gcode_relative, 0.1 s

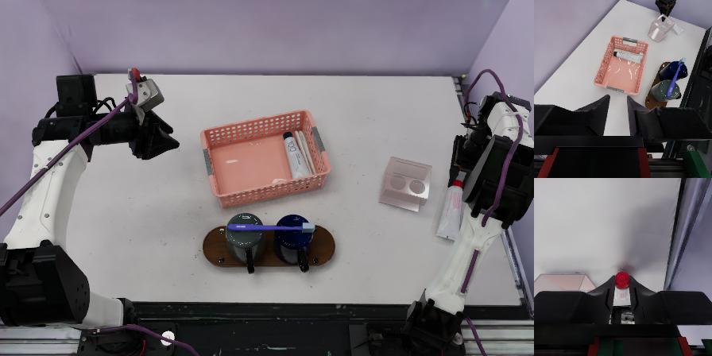R 376 -477 25, -1 2 -100, -33 -94 -2, 28. L 351 203 265, 43 -80 -41, -88 -47 0, 33. Camera -167 0 952, 52 1 -86, 0 -100 -1

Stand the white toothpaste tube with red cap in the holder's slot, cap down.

T1 G91 G1 X0.3 Y0.1 Z0.5 A0.0 B0.0 C0.1 S0.0
T2 G91 G1 X0.0 Y0.0 Z0.0 A0.0 B0.0 C0.0 S33.7
